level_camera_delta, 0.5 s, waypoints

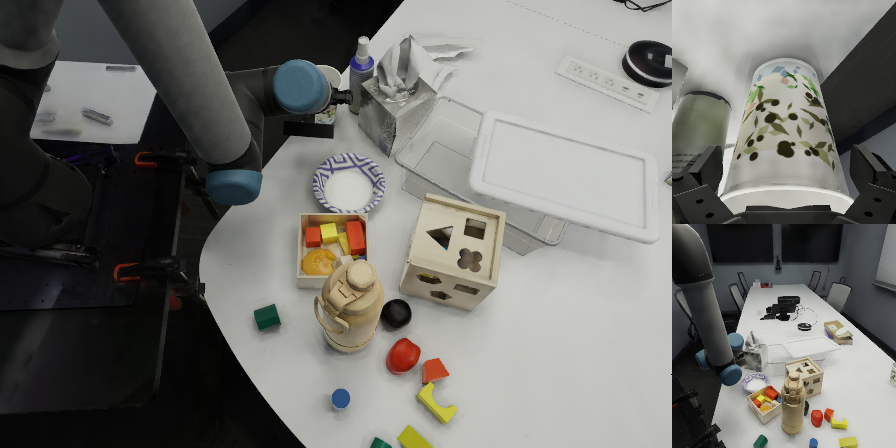R -37 695 651, 7 76 64, -100 0 10, 79. Camera 791, 0 89 45, 100 0 0

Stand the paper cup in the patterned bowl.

R502521517500500500501
